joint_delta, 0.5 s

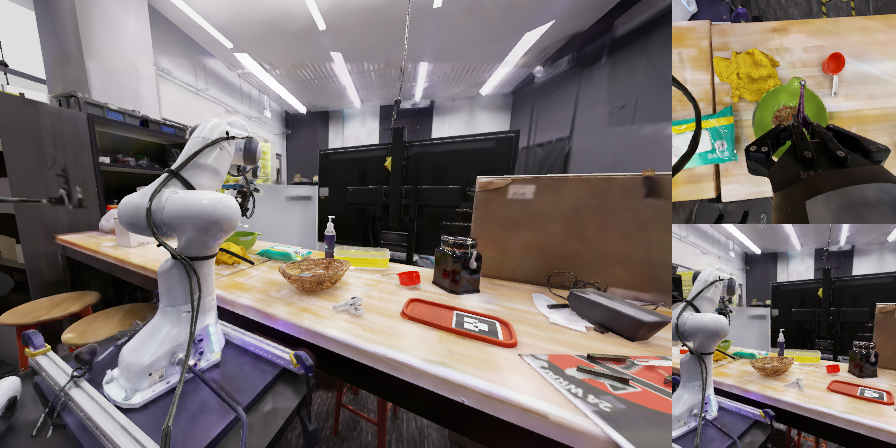R joints 24 37 17 -71 6 91 44, 493 435 158, -38 5 -92, 9 100 1, 16. Camera -294 -534 306, 89 44 -13, 44 -90 1

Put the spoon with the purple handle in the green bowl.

R513528499526494497517485
